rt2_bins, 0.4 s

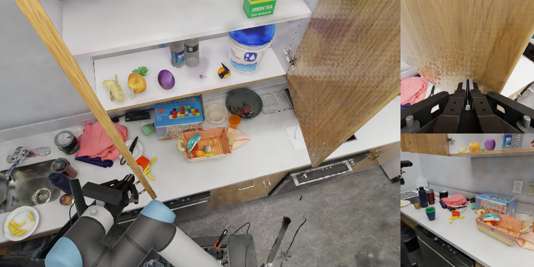R 287 167 694, 71 -40 -58, -49 -87 0, 1. Camera 6 17 1431, 46 -12 -88, -25 -97 0

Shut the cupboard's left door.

0 181 69 128 129 127 139 255
